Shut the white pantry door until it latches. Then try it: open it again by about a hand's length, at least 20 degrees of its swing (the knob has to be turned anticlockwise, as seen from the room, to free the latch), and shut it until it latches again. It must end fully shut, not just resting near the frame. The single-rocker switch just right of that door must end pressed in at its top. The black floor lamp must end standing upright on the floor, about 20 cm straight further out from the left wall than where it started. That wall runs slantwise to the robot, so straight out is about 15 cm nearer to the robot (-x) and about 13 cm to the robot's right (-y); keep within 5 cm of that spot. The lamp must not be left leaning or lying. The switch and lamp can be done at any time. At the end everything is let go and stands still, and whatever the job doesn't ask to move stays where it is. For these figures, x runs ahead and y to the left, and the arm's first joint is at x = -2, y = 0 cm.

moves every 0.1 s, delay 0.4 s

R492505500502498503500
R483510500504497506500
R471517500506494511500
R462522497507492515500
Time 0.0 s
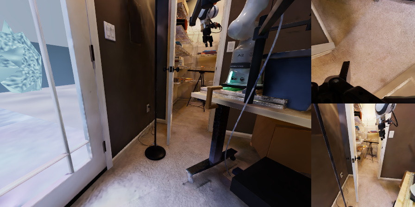C516 R632452578525596491425514435088e646361470

R467518495507492514500
R467518494507492514494
R465518494508492516494
R470514494507493514495
R468516494508492515500
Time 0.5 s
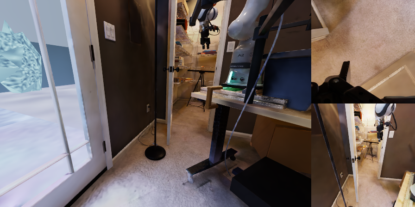C516 R624458580517599498428511432088e646361470

R465518494508491516500
R470515494507492514500
R468517494508492514500
R465518495508491515500
R470514496507492514500
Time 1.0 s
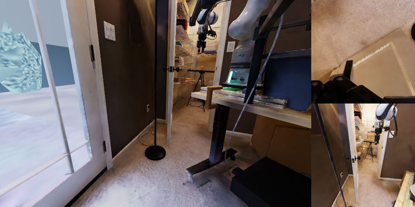C516 R611465580501600507433506426082e647361467

R468516496508492514494
R466518498508492515494
R471517498507493513495
R469520499508492513500
R467522501509492513500
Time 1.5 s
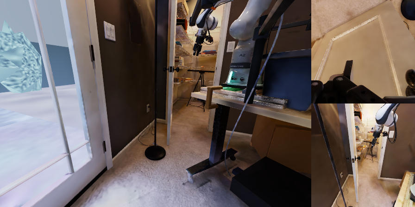C516 R599472579484598515439502421082e649361468

R471520502508493511500
R472521503507493510500
R474520504507493509500
R475518505507493509500
R480513508507494507500
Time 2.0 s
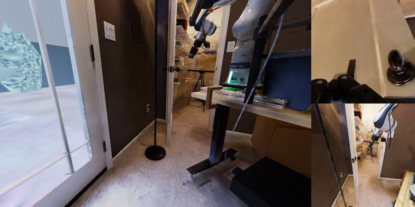C516 R585478577463590522447499415076e649361472

R483510511506495505494
R485507512506496504494
R487506511505497504495
R487506510504497504500
R488505509504497504500
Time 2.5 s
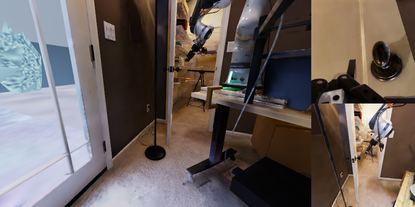C516 R576485575450583524453497412075e644361479

R488505508503497504500
R489504508503497504500
R489504508503497503500
R492502508503498502500
R494501508502499502500
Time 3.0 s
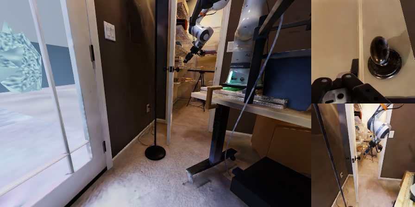C516 R572488576445579526456499410069e639362482

R496500507
R497499507
R497499507
R497498506
R498499505
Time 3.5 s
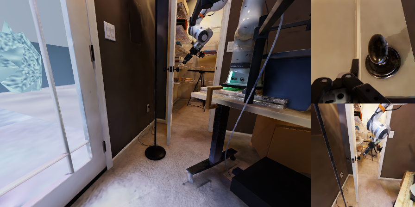C516 R570489576443578526458500409069e636363483

R499500504
R499501502
hold
hold
hold
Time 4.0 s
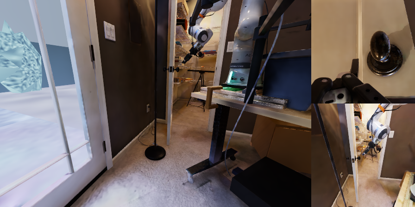C516 R569489578442577527458500409069e635363484

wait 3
R492510503
R483522507
R482524508
R478533512500500498495
R474538514500500497495
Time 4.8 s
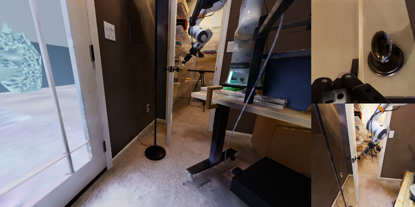C516 R568489578441576527458500409069e634363485

R472539514
R475536513
R479532512
R487522509
R493513506
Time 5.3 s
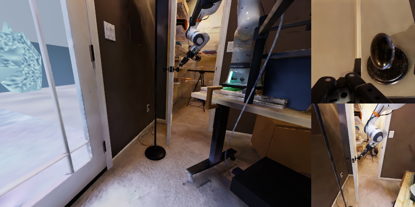C516 R562496581440575527458499409064e623366489

R497506504500500499460
R499502501500500500460
R499500500500500500460
R500500499500500500460
R501500499500500500460
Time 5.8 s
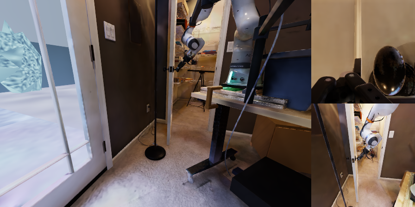C516 R556506584442577527458500409063e611372493

R502500500500501500465
R502500500500501500465
R502500500500501500464
R503500500
R503500500
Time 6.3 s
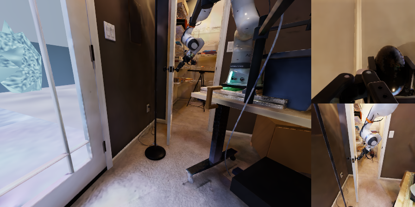C516 R555506584442577527458500409035e611372494

R503500500
R503500500
R512500500500499500490
R521500500501497501490
R535500501501493503490
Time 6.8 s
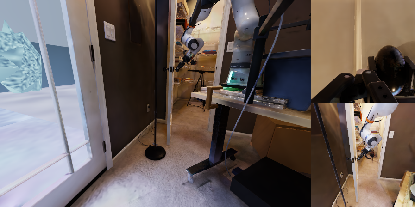C516 R555506584441576527458500409035e611372494

R548500502502491505490
R559500503502489505490
R565499505502490505490
R566499507502490505490
R564499508502490505490
R560499510501491505490
R557499511501491505490
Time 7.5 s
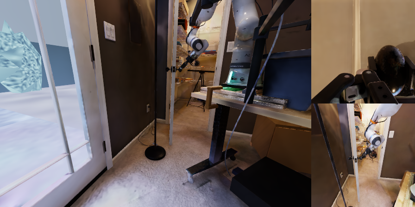C516 R563506584435572523467500406035e616371496

R554499511500491505490
R551499513500490506490
R550499514499490506490
R549499514499490506490
R549499516498489506490
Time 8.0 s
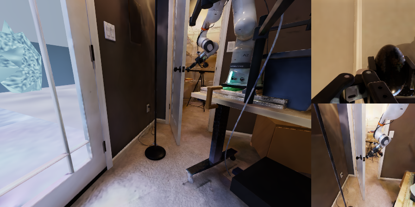C516 R585505587427566516480502402035e623371502

R549499517498489506490
R549500518497488506490
R548500520497488506490
R548500521497488505490
R547500521496488505490
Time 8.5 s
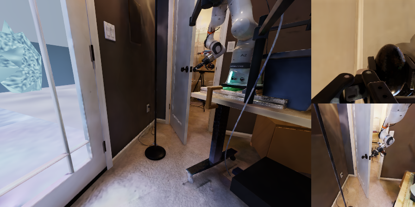C516 R602505592420560508492503400036e626376512

R546500523496488505490
R543500522495488505490
R538500521495488505490
R533500518495490504490
R526500514495491503490
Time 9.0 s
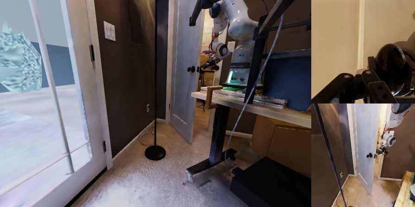C516 R619504600416554498504504400036e631387526

R521500511495492502490
R516500508495493501490e520521513
R513501506495493500490e518518510
R511501504495494500490
R509501503495494500490
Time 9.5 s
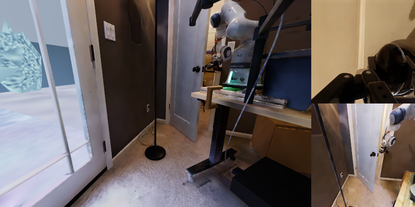C516 R631504607413548490513504401036e639398536

R508501503494495499490
R508501503494495499490
R507501501494495499490
R504501500494496498490
R502501498494496498490
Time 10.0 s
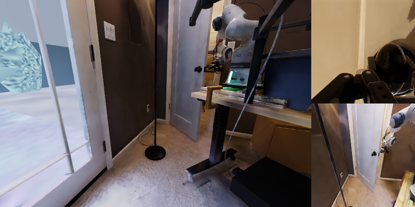C516 R636504611412545486518505402036e646403539

R500501497494497498490
R500501496494497498490
R499501496494497498490
R499501496495497498490
R499501496496498499490
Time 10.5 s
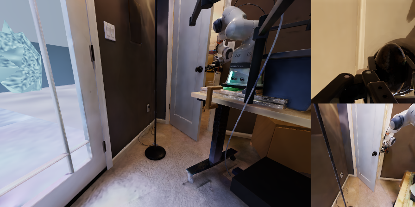C516 R638504613412544484520505402036e648406540

R499501496498498499490
R499501496
R500501497
R500501497
R501501498
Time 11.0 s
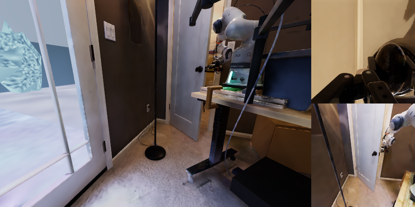C516 R638504612413545481522501402036e648407541

R501501498
R501501498
R501501498500500500534
R501501498500500500534
R501501498500500500534
R500500501501501500528
